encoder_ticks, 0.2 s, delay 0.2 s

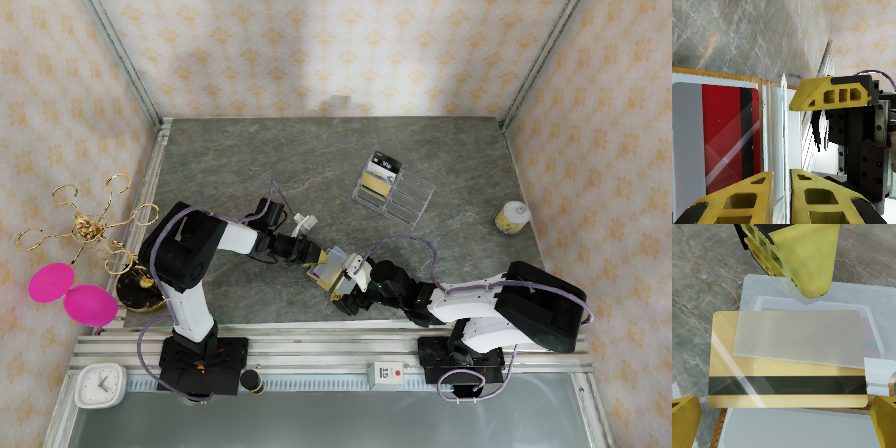R joints 60 76 13 28 2 2, 166 -28 44, 43 70 -57, 85 -53 0, 84. L joints -22 104 38 8 66 -25, 215 22 58, -20 -92 -35, -22 -30 93, 4. Camera -189 15 960, 49 -2 -87, -1 -100 2
2728,2915,2198,2367,2066,2066,84,1797,3229,2484,2144,2799,1761,4

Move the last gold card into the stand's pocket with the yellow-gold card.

2727,2914,2196,2367,2066,2066,79,1801,3229,2482,2144,2794,1763,3
